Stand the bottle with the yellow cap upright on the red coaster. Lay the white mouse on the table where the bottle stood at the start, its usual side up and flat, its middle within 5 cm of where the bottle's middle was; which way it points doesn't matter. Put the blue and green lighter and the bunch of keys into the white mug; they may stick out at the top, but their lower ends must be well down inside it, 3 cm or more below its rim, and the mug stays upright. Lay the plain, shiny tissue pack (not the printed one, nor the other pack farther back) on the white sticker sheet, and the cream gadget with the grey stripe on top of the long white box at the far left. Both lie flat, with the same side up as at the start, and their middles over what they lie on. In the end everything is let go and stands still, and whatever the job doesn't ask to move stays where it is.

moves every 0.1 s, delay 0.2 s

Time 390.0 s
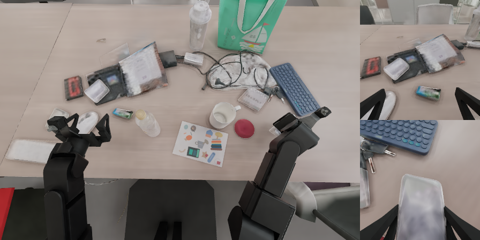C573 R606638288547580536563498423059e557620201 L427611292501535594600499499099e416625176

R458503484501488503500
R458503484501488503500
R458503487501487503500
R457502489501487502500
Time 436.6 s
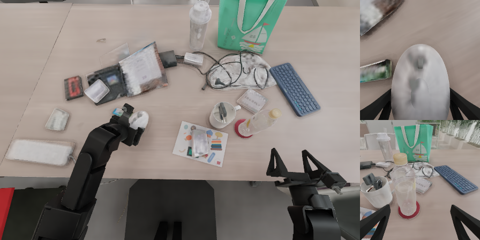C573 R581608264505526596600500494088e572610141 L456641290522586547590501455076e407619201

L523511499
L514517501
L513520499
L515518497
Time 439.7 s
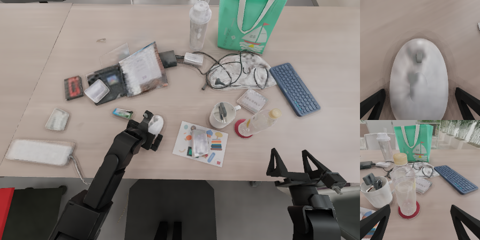C573 R581608264505526596600500494088e572610141 L468650287522588543589500454100e414621201

L448473507504496501500
L446485509503495503500
L455491506501497501500
L470492504e471489500
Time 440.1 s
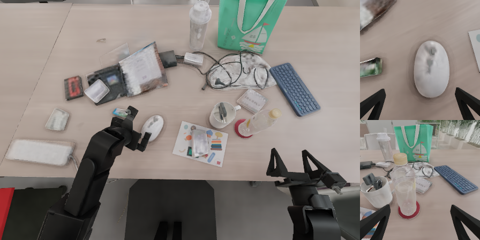C573 R581608264505526596600500494088e572610141 L458637286523586545590499456100e408620200

L465492505502497502500e468487500
L462491504502498503500
L457489506502497502500
L469489505502498501500
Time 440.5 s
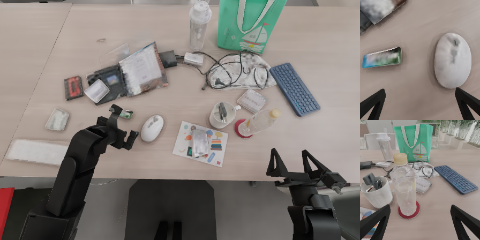C573 R581608264505526596600500494088e572610141 L446637287522587544591498459100e399617198

L466490506502497502500
L463491505501497501500e469483499
L451492506501496502500e463478497
L461494504501498505500
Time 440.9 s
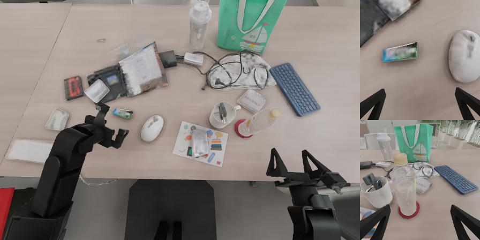C573 R581608264505526596600500494088e572610141 L436635288522587545592497461100e392614197

L468495505500497502494
L464494505500497501494
L451493506500495502500e470479496
L460495505500496502500e473480498
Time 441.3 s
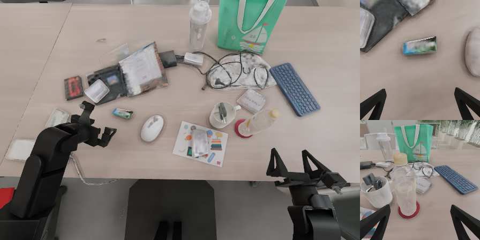C573 R581608264505526596600500494088e572610141 L425634289520587546593498463096e383609196

L462495505500497503500
L463493506500497501500
L452492507501495503500
L460491506501495503500
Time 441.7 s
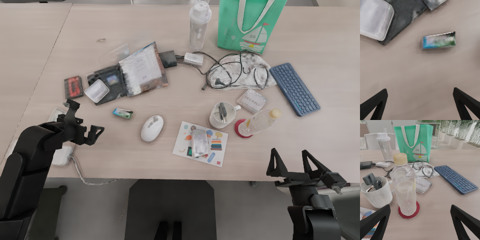C573 R581608264505526596600500494088e572610141 L413634289518587545594498466094e376603195

L465493504500497501494e481482499
L463493505500497500494e480480498
L447493505499495504500
L464492506500497502500
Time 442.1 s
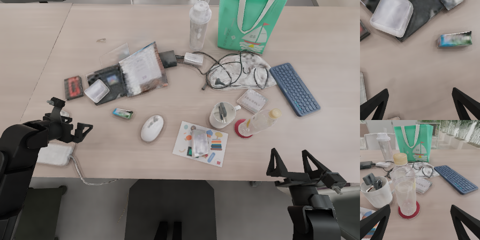C573 R581608264505526596600500494088e572610141 L402633291517587546595498470089e371599193

L465489507501497502500
L461488507502497501500
L449487507501495502500
L461488506501495502500
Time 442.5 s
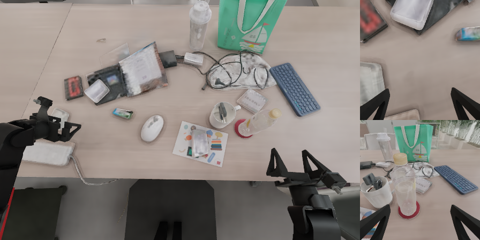C573 R581608264505526596600500494088e572610141 L390633291515588545596499472087e366594193

L464489507501496502500
L463489507
L455488507501496501500
L459487506501495502500
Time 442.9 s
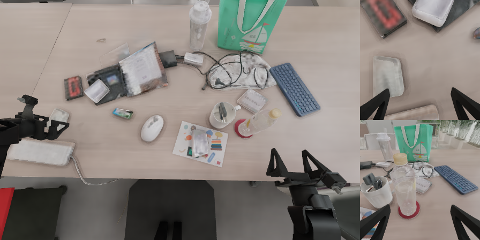C573 R581608264505526596600500494088e572610141 L379633292513589545597499474087e363590192

L473496506501496501500
L481501508
L484503507
L486502507
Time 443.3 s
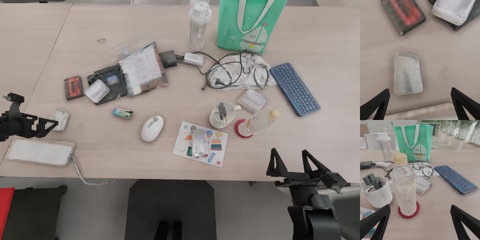C573 R581608264505526596600500494088e572610141 L369633294511588545597499478087e360587193

L490502505
L490501505
L491500505
L492500506
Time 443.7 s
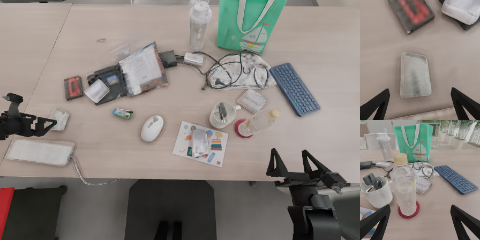C573 R581608264505526596600500494088e572610141 L365636295510588546598500479087e360586195

L493500506
L495499505
L497497504
L499496504
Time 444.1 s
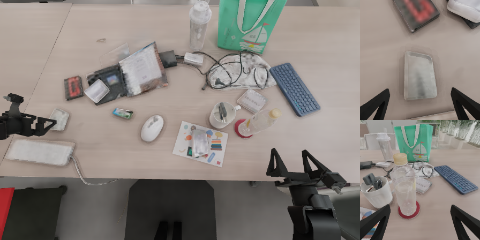C573 R581608264505526596600500494088e572610141 L362638296509589545598500479087e360586196

L499496504
L499496504
L499495504
L500496503
L500498502
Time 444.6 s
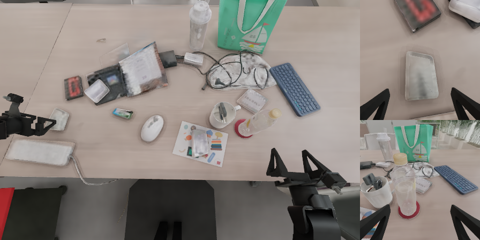C573 R581608264505526596600500494088e572610141 L362638296509588546598500479087e360586196

hold
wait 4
L501513504500499500500
L503526508
L507534508
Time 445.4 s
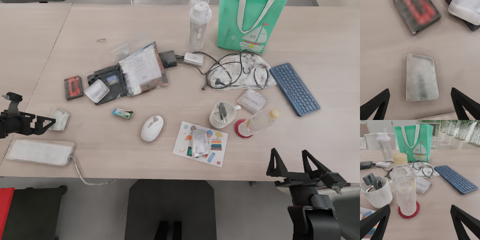C573 R581608264505526596600500494088e572610141 L362637297509588547598501479087e361586197

L506535507498499499500
L501526505
L501518503
L500509501499499499494
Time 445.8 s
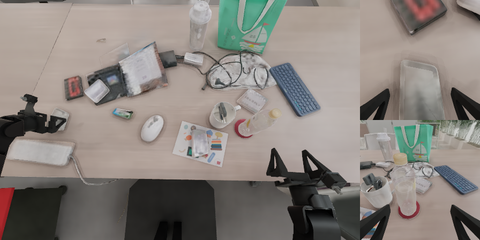C573 R581608264505526596600500494088e572610141 L363649301508588547598502480087e364589202

L501504500499499499494
L501500500500499499488
L502500500500500499488
L501500501500500500488
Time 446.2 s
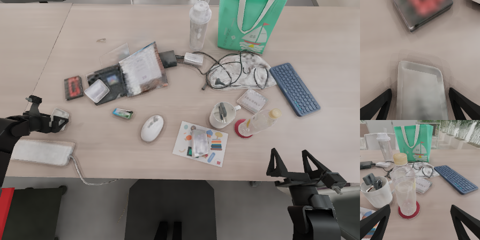C573 R581608264505526596600500494088e572610141 L363652301508588546598501481079e365589204

L501500501500500500488
L502500501500500499488
L502501500500500499488
L501501500500500500494
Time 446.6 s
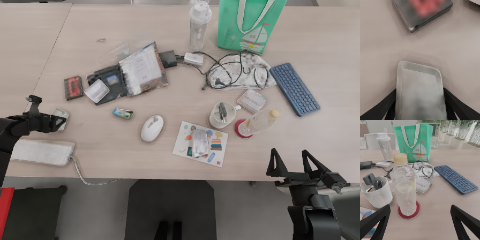C573 R581608264505526596600500494088e572610141 L363652301508588546598501481062e365589204

L501501500500500500494
L501491500500500500494
L501481499500500500504
L501472500
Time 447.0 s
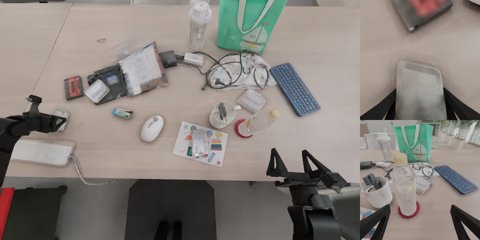C573 R581608264505526596600500494088e572610141 L363652301508589546598501481062e365589204

L498466502503501501500
L494476500503501501500
L489486498502500502500
L489493496
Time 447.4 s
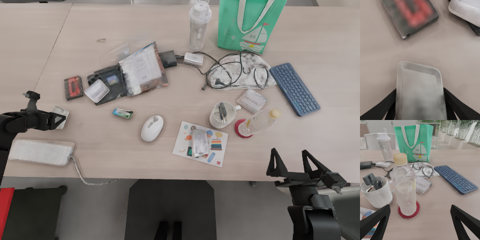C573 R581608264505526596600500494088e572610141 L367645302511589545598498480062e365589204

L491493497
L491494497
L491493497
L492494497
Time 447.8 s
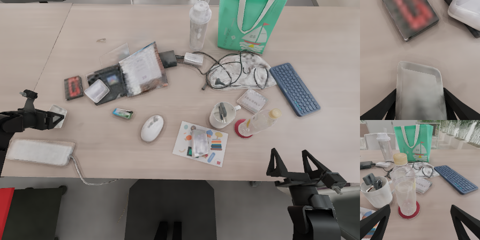C573 R581608264505526596600500494088e572610141 L367644302510589545598499480062e365589203

L496496499
hold
hold
hold
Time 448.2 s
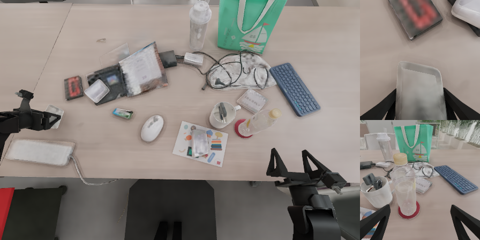C573 R581608264505526596600500494088e572610141 L364643302509589546598500480062e364588202

hold
L497487494500494500500
L495475489500489500500
L497477486502487501500
L497486486503484501500
L500497483501484501500
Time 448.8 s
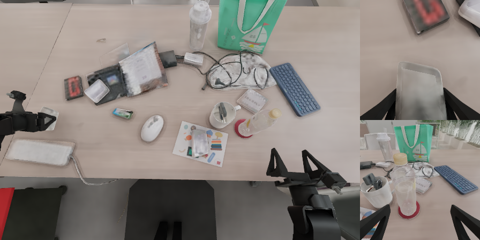C573 R581608264505526596600500494088e572610141 L362638298503589545600500494062e363589198

L502501483501483500500
L507501486502483498500
L509503485501484498500
L506503485501484499500
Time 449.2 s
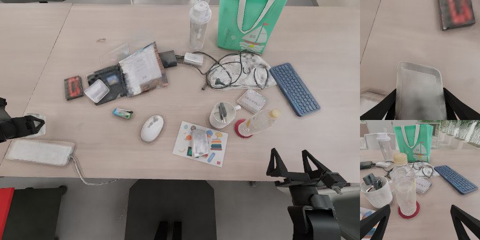C573 R581608264505526596600500494088e572610141 L356635290487588545597502523062e364592190

L505502485502483499500
L506502485502483498500
L506504484501483498500
L504503484501483498500
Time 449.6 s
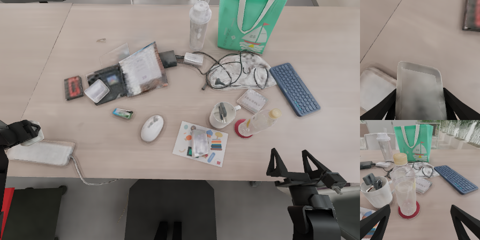C573 R581608264505526596600500494088e572610141 L354634283475588541587502548062e368598186

L504504484501483498500
L502504483501482499500
L503505483500482498500e506505500
L503507482500482498500e504503500
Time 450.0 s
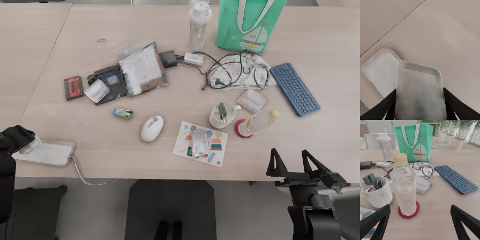C573 R581608264505526596600500494088e572610141 L352634275464587533570502571062e372602184

L501507482499484500500
L503515488500491500500
L506521496500497499500
L510527496498498497500e508507499
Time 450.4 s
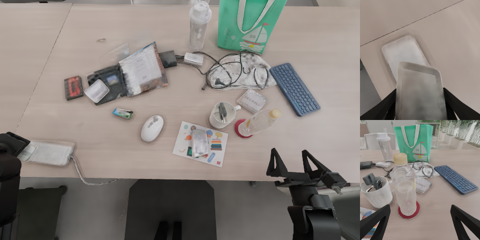C573 R581608264505526596600500494088e572610141 L349634267457587524549500587062e374603184

L505524496498497498500e504504500
L502520495497499499500
L503519495497499498500
L503517495497498499500
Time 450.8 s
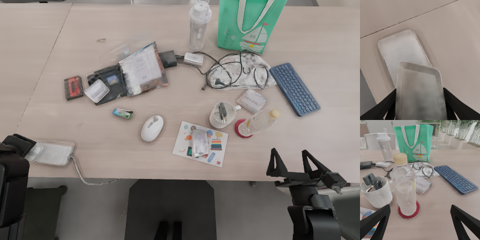C573 R581608264505526596600500494088e572610141 L350639267457587525547498588062e375605183

L505519496498498499500
L506520497
L507519496498499497500
L505515496497499497500e502502501
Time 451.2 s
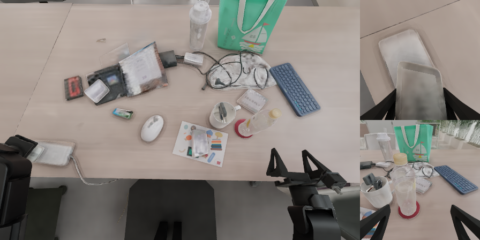C573 R581608264505526596600500494088e572610141 L349641266456586524546499589062e376605183

L504511497498499498500e501501502
L502508498
L504509498
L504509498
